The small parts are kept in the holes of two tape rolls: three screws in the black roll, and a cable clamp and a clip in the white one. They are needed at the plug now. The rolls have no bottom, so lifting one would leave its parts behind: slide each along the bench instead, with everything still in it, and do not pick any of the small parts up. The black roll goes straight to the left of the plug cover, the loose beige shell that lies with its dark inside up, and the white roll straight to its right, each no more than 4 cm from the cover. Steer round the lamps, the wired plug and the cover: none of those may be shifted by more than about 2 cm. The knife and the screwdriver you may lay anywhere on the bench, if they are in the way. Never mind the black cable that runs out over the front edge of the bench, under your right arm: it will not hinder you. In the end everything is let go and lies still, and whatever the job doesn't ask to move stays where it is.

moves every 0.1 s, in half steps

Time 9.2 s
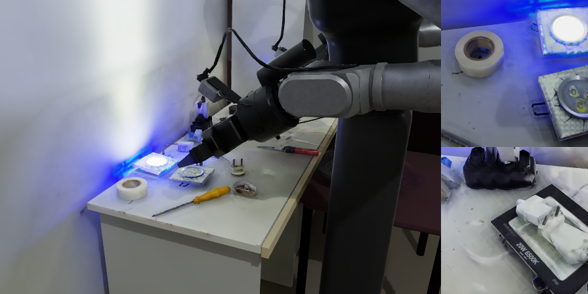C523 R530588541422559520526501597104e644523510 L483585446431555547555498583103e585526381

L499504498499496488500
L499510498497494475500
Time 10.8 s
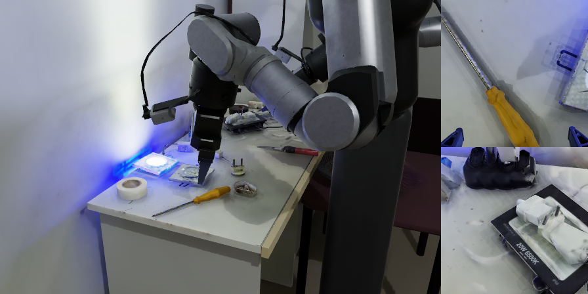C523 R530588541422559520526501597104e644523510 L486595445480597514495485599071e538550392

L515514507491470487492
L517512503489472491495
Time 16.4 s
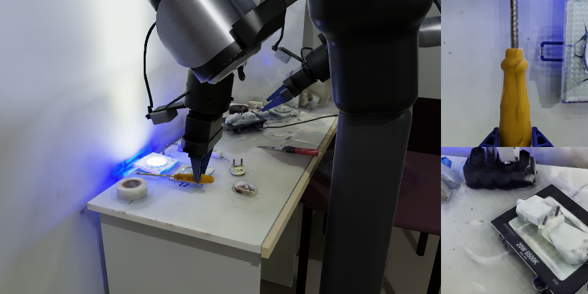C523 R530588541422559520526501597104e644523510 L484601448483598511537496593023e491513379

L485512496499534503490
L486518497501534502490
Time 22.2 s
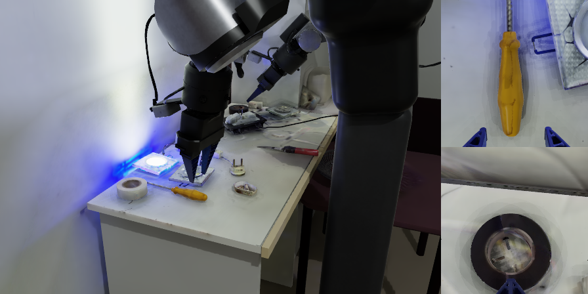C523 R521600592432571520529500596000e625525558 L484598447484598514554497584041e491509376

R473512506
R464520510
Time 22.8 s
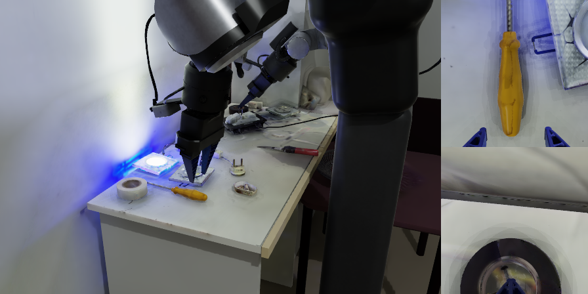C523 R514607594432571520529500596000e618530559 L484598447484598514554497584041e491509376

R508510497
R519504492
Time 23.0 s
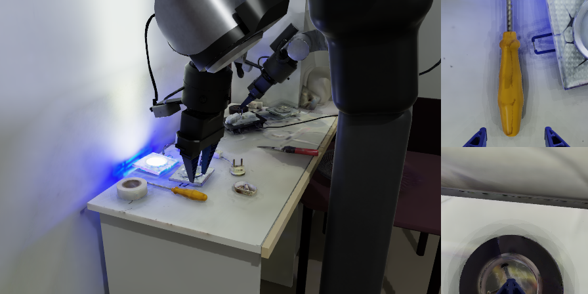C523 R515608594432571520529500596000e618530558 L484598447484598514554497584041e491509376

R531502489
R536500485
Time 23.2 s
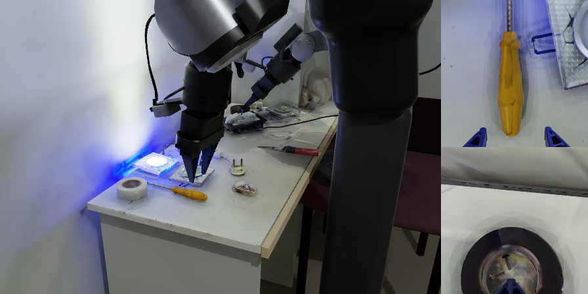C523 R518608593432570520529500596000e621529557 L484598447484598514554497584041e491509376

R543502478
R546502471
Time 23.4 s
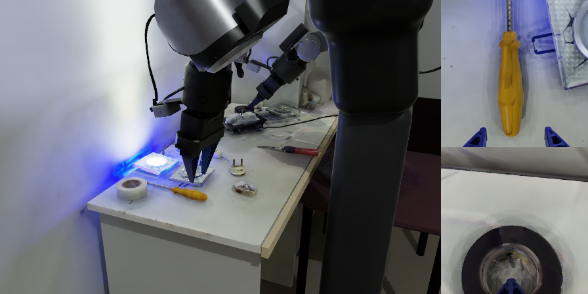C523 R522607591432570521529500596000e625528555 L484598447484598514554497584041e491509376

R544504465
R542504462
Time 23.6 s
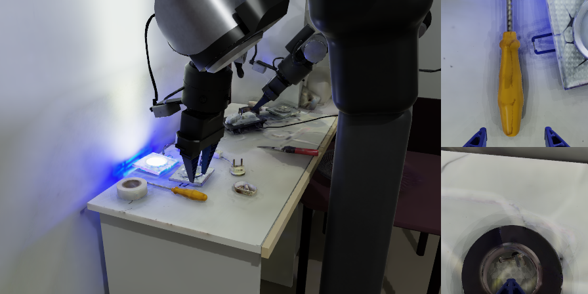C523 R526607587432570521529500596000e628527552 L484598447484598514554497584041e491509376

R539502458499498498500
R537504455
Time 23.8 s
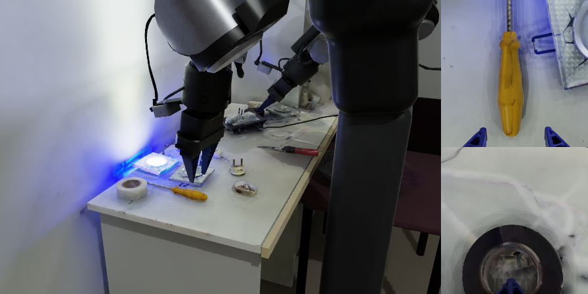C523 R530607583432570520528500596000e632526549 L484598447484598514554497584041e491509376

R536504454500494500500
R535504452500490500500
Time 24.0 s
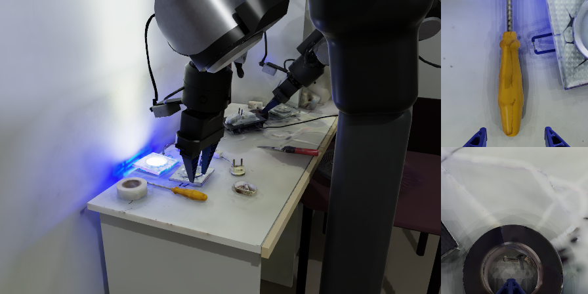C523 R532607580431570519526500596000e634525547 L484598447484598514554497584041e491509376

R534504450499488498500
R533506449498486497500
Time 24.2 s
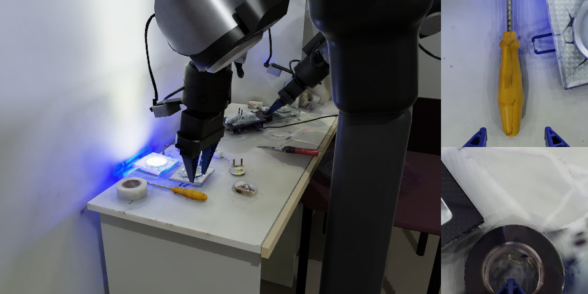C523 R536607574430570515521499598000e638521546 L484598447484598514554497584041e491509376

R533506449499486498500
R536506446499486498500
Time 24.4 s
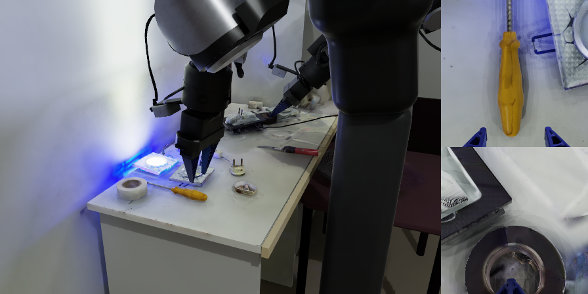C523 R539607569429570512516499599000e640518546 L484598447484598514554497584041e491509376

R536506439499484498500
R535504435499482498500
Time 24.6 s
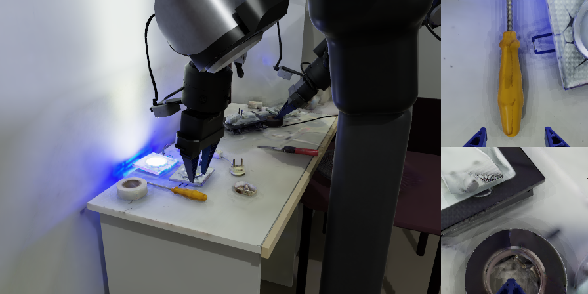C523 R542607563429570507510499600000e642515546 L484598447484598514554497584041e491509376

R526504429499482498500
R518504424499482498500
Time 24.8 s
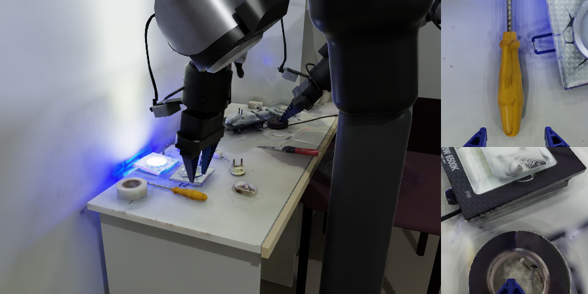C523 R544607556429570503503499600000e643513546 L484598447484598514554497584041e491509376

R512504443499488498500
R495502447499488498500
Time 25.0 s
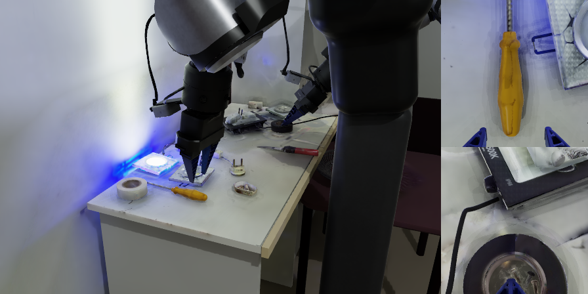C523 R545608551429571499499499600000e644513545 L484598447484598514554497584041e491509376

R481500438500484500500
R482498449498488501500
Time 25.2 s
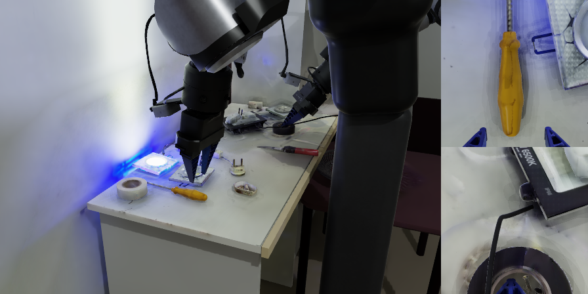C523 R543608545430571496493500600000e643515544 L484598447484598514554497584041e491509376

R471498457498488501500
R454498454499482503500
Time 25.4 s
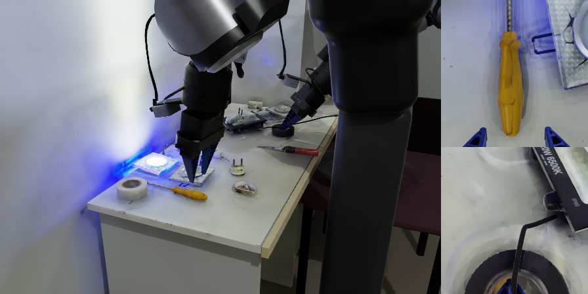C523 R542608542430571493490500600000e642516544 L484598447484598514554497584041e491509376

R458496461499486503500
R456498472500486500500
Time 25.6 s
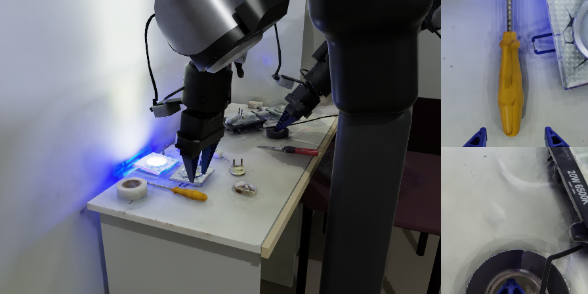C523 R536608537430571488484500599000e639520546 L484598447484598514554497584041e491509376

R441498470498484501500
R449496479501486504500
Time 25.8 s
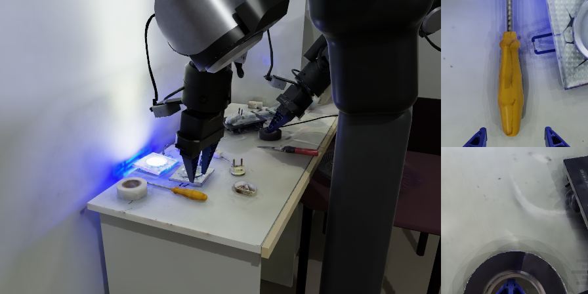C523 R530608534430570484478500598000e635523549 L484598447484598514554497584041e491509376

R452500482501486502500
R440502480500484500500
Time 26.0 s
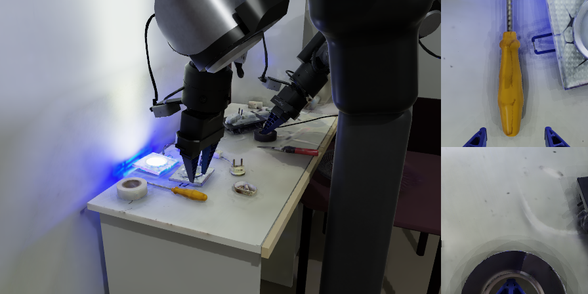C523 R525608532431570481473500596000e631526551 L484598447484598514554497584041e491509376

R447496486499488503500
R453500481501486502500
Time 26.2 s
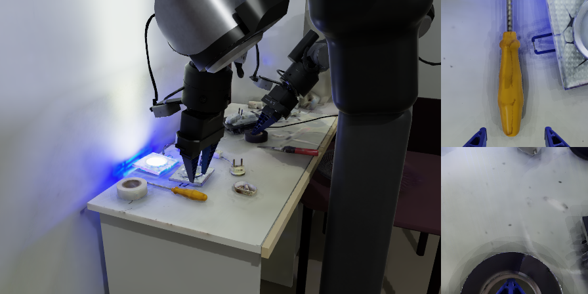C523 R520608530432570477469500595000e625528554 L484598447484598514554497584041e491509376

R446502471500482500500
R453496477499486503500
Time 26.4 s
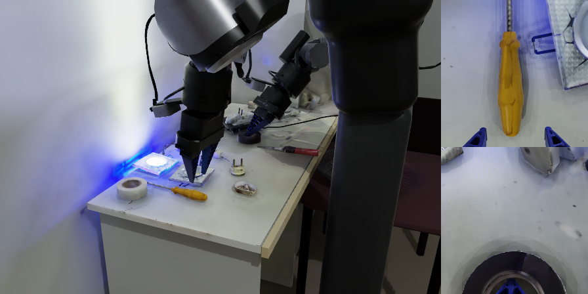C523 R515608528433569473463500593000e620531556 L484598447484598514554497584041e491509376

R467498462499488503500
R472502442500484500500
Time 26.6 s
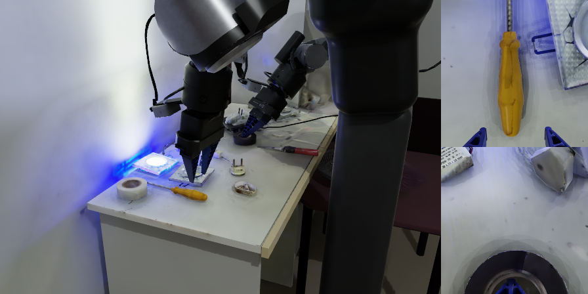C523 R512608523434569470459500591000e617532556 L484598447484598514554497584041e491509376

R477498453498486501500
R490500454499486503500
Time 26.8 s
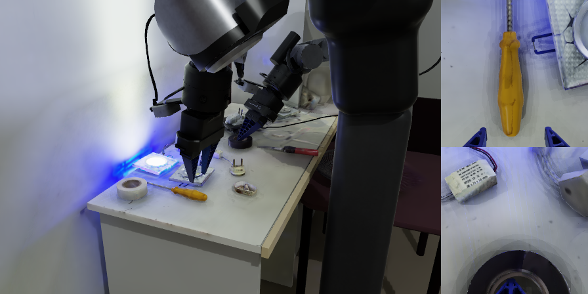C523 R510608519435569467454500589000e614534556 L484598447484598514554497584041e491509376

R501502438501484502500
R502500446500488500500
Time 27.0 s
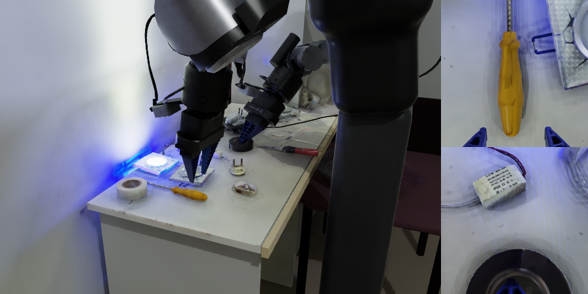C523 R510608513437569464450500587000e613536555 L484598447484598514554497584041e491509376

R510498447498488501500
R520498440499484503500
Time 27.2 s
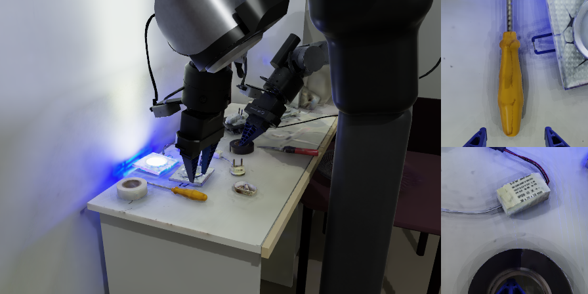C523 R511608508438568461446500584000e613537554 L484598447484598514554497584041e491509376

R518498449498486501500
R522500451498486501500
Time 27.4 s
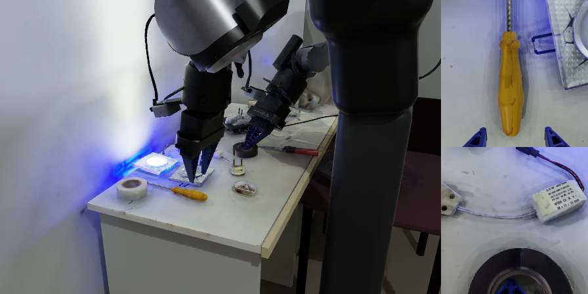C523 R513608503440568457442500581000e613537553 L484598447484598514554497584041e491509376

R527500440498484501500
R524498450498488501500
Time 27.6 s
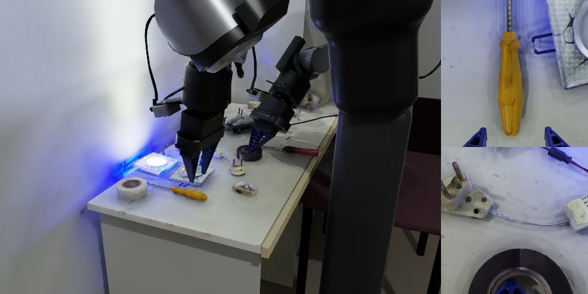C523 R516608497442568454437500578000e613537553 L484598447484598514554497584041e491509376

R527498450500486500500
R529500446500484500500
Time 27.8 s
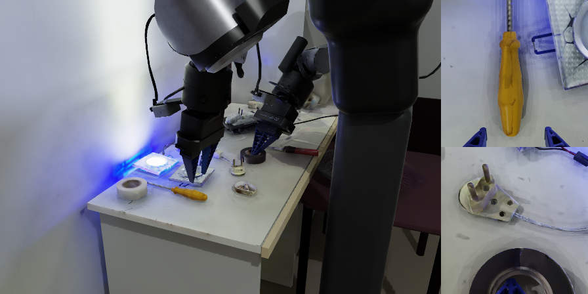C523 R518608492445568451434499575000e613538552 L484598447484598514554497584041e491509376

R525500449497486499500
R517498462498492501500
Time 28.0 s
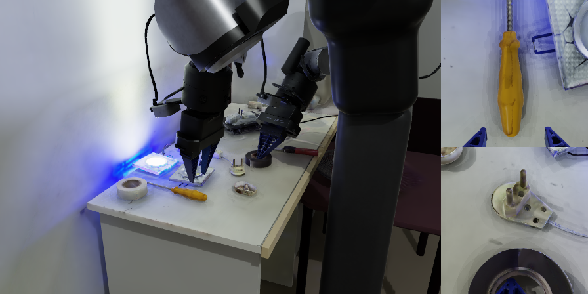C523 R521608488447567449431500572000e614538551 L484598447484598514554497584041e491509376

R515498465
R516500467
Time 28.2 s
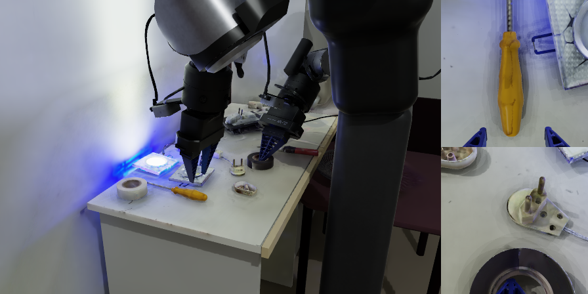C523 R522608485447567448430499571000e614539549 L484598447484598514554497584041e491509376

R514500474499498498500
R511500480
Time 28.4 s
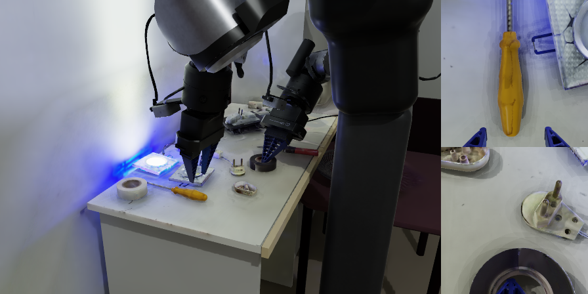C523 R523608482447567448429500571000e615539547 L484598447484598514554497584041e491509376

R509500484500498500500
R509500484
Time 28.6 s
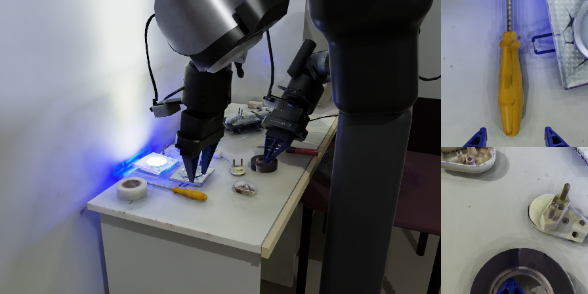C523 R524608481448567448429500571000e616540546 L484598447484598514554497584041e491509376

R508500487
R508500487
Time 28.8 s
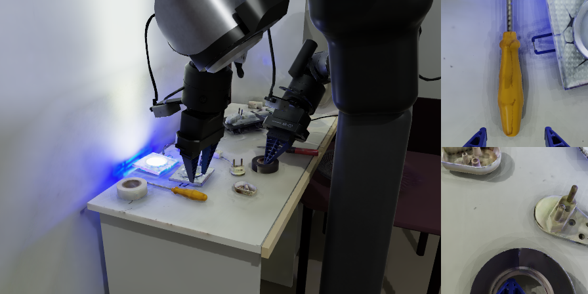C523 R524608480448567448429500570000e616540546 L484598447484598514554497584041e491509376

R507500485
R507500488
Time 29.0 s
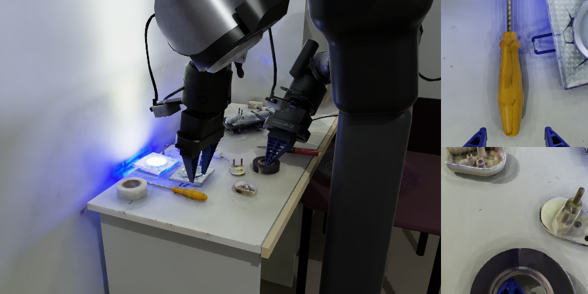C523 R525608479448567448429500570000e616540545 L484598447484598514554497584041e491509376

R504500492
R502500496
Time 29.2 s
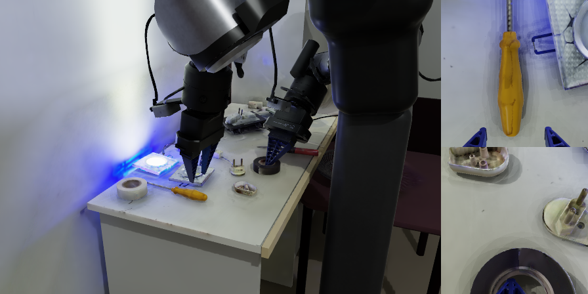C523 R525608478448567448429500570000e617540544 L484598447484598514554497584041e491509376

hold
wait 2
R505500489498494501500 L490500500504504502500
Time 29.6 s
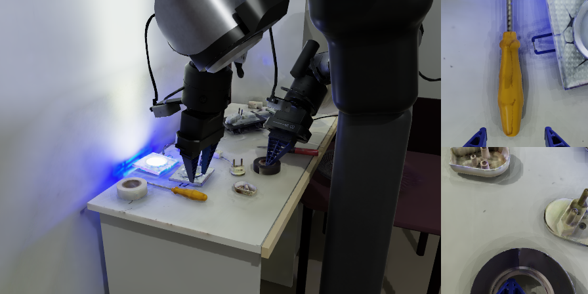C523 R525608478448567447428500570000e616540544 L484598447484598515554496584041e491509376

R505502479498490501500 L481500501508508504500
R504502471498484501500 L464502500512512511491
